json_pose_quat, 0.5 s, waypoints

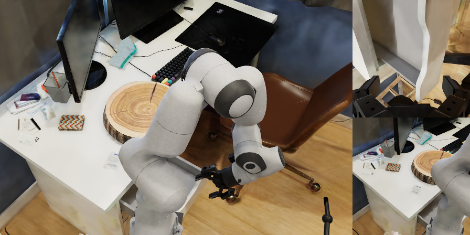R 189 -142 25, -11 75 -65, -29 -65 -71, 85. Camera -575 -172 1304, 64 11 -76, 18 -98 0
{"arm": {"position": [0.189, -0.142, 0.025], "rotation": [0.406, -0.901, 0.109, 0.111], "gripper": 0.085}}

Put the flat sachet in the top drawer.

{"arm": {"position": [0.263, -0.054, 0.029], "rotation": [0.144, -0.957, 0.099, 0.231]}}
